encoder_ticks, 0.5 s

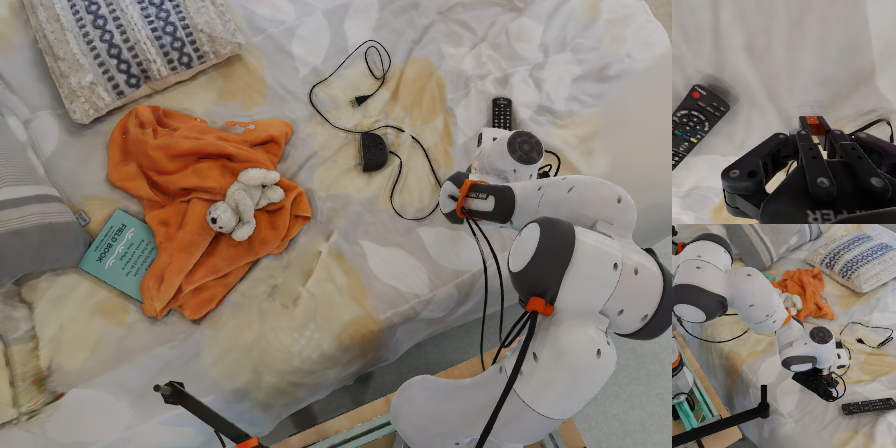R joints -62 35 24 -127 -18 165 -44, 478 -306 50, 18 5 -98, -31 95 -1, 16. Camera 96 172 1396, 29 -12 -95, -37 -93 0
1343,2447,2319,601,1843,3930,1547,16

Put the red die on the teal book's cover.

1379,2238,2458,468,1941,3867,1650,0
